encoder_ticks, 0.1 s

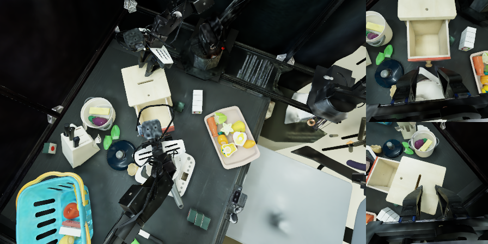R joints -46 -41 63 16 29 -23, 158 -265 125, 35 53 -77, 84 -54 1, 33. L joints -9 25 4 44 43 -78, 17 -67 78, 40 -48 -78, -76 -64 0, 42. Camera -108 -1 700, 11 -24 -96, -91 -41 0
1527,1578,2770,2226,2380,1792,33,1942,2337,2089,2548,2532,1160,42

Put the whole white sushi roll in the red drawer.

1696,1529,2711,2072,2560,1924,39,1928,2173,2251,2546,2488,1213,42
